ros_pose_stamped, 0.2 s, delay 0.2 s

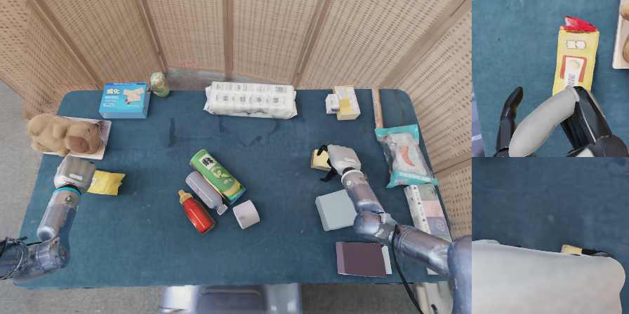R 507 -281 70, -6 52 -85, 100 8 -2, 78, tips -32 85 126, -50 151 133, -43 84 83, -61 79 76, -73 80 61. L 400 451 137, -16 26 -95, 98 -3 -17, 84, tips 20 81 133, 31 154 141, 29 76 82, 46 81 73, 59 83 56. Camera 226 -9 858, 36 1 -93, 3 -100 0
right_pose: {position: {x: 0.5067, y: -0.2813, z: 0.0698}, orientation: {x: -0.655, y: -0.706, z: -0.175, w: 0.206}}
right_gripper: {position: 0.0784}
right_thumb: {thumb_x: -0.0316, thumb_y: 0.0851, thumb_z: 0.1257}
right_index: {index_x: -0.0498, index_y: 0.1515, index_z: 0.1327}
right_middle: {middle_x: -0.0431, middle_y: 0.0842, middle_z: 0.0826}
right_ring: {ring_x: -0.0606, ring_y: 0.0792, ring_z: 0.0765}
right_little: {little_x: -0.0726, little_y: 0.0802, little_z: 0.0609}
left_pose: {position: {x: 0.3998, y: 0.4511, z: 0.1371}, orientation: {x: -0.718, y: -0.678, z: -0.033, w: 0.151}}
left_gripper: {position: 0.0841}
left_thumb: {thumb_x: 0.0199, thumb_y: 0.0808, thumb_z: 0.1328}
left_index: {index_x: 0.0315, index_y: 0.1538, index_z: 0.1413}
left_middle: {middle_x: 0.0286, middle_y: 0.0759, middle_z: 0.0819}
left_ring: {ring_x: 0.0460, ring_y: 0.0814, ring_z: 0.0728}
left_little: {little_x: 0.0592, little_y: 0.0828, little_z: 0.0560}

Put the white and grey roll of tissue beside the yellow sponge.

right_pose: {position: {x: 0.4559, y: -0.2145, z: 0.0631}, orientation: {x: -0.558, y: -0.715, z: -0.255, w: 0.335}}
right_gripper: {position: 0.0898}
right_thumb: {thumb_x: -0.0321, thumb_y: 0.0839, thumb_z: 0.1265}
right_index: {index_x: -0.0499, index_y: 0.1531, index_z: 0.1323}
left_pose: {position: {x: 0.3997, y: 0.4510, z: 0.1371}, orientation: {x: -0.718, y: -0.678, z: -0.033, w: 0.151}}
left_gripper: {position: 0.0878}
left_thumb: {thumb_x: 0.0198, thumb_y: 0.0809, thumb_z: 0.1327}
left_index: {index_x: 0.0316, index_y: 0.1534, index_z: 0.1414}
